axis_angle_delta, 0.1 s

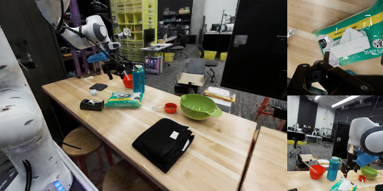R 508 159 184, 14 -22 -96, -13 96 -24, 88. Camera -36 -472 497, 70 55 -47, 61 -79 -2

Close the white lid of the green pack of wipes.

position: 0.1 0.0 -0.3; rotation: 0.08 0.97 0.25 0.3; gripper: 8.9
